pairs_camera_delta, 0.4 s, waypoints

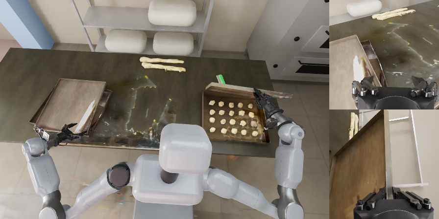R 519 -114 1039, -29 -74 60, 4 -64 -77, 15. L -535 116 1151, 43 -30 85, 83 51 -24, 89. Camera 1231, 1 -49 -87

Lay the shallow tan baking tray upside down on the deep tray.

R: position x=-10 y=+45 z=-2 rotation rx=-2.0 ry=+0.3 rz=+0.7 grip=+5
